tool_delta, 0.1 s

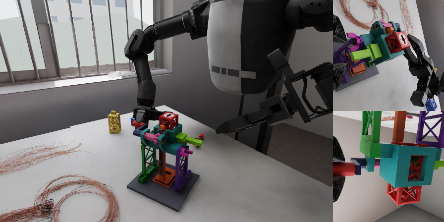R -93 289 587, 1 -21 -98, 14 -97 21, 21. L 153 248 470, -74 57 36, 62 35 70, 30. Camera 479, 0 38 93, 100 -1 0

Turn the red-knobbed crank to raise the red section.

R499500501499500500485 L500500500500500500501
